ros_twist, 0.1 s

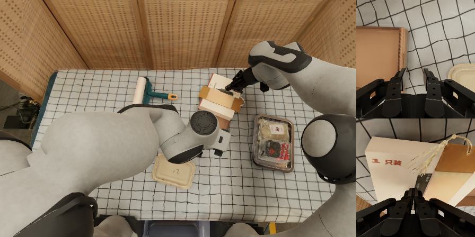R 654 -211 65, 0 56 -83, -98 18 12, 1. L 366 -83 85, 9 -12 -99, -95 28 -12, 30. Camera 164 18 871, 36 1 -93, 5 -100 1

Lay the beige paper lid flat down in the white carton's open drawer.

right_twist: {linear: {x: 0.021, y: -0.007, z: 0.022}, angular: {x: 0.01, y: -0.06, z: -0.08}}
right_gripper: {position: 0.000}
left_twist: {linear: {x: -0.092, y: 0.151, z: -0.011}, angular: {x: 0.61, y: -0.35, z: 0.72}}
left_gripper: {position: 0.035}
